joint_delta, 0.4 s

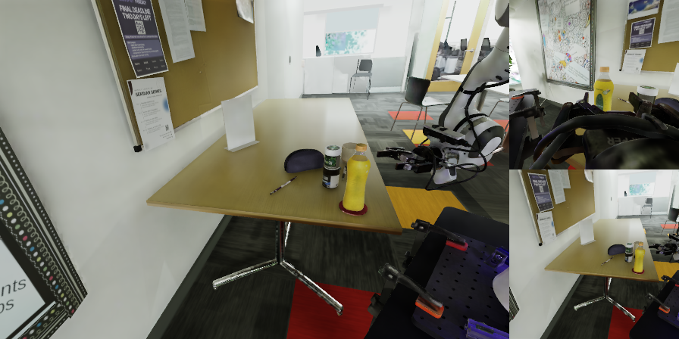R joints -69 52 0 -107 60 76 15, 362 -274 170, 59 80 7, 81 -59 1, 90. Camera 140 496 514, 66 -60 -45, -70 -71 -6

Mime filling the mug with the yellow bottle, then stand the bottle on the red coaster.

R500511495514498485507499
